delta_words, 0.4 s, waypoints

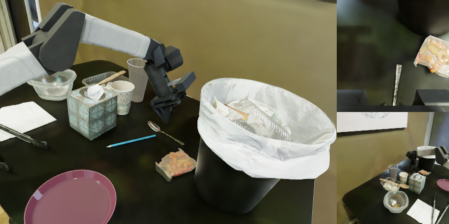R 56 405 597, 55 82 -17, -41 9 -91, 21. Camera 474, 8 53 84, 99 -15 0

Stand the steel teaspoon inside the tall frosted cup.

R left 4 down 50 tipaway 2 ccw 1 tipleft 1 open 1
